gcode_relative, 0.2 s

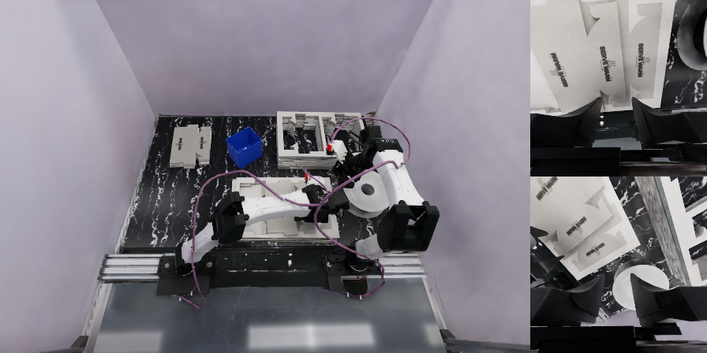R 281 -267 169, 22 43 -88, 87 -49 -2, 55. L 163 -143 101, 50 -6 -87, -5 -100 3, 62. Camera -191 35 956, 52 -2 -85, 0 -100 2

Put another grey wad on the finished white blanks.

T1 G91 G1 X0.1 Y-0.7 Z-0.2 A-0.1 B0.1 C-0.2 S53.5
T2 G91 G1 X0.2 Y-1.5 Z-1.9 A0.3 B0.2 C0.6 S61.6
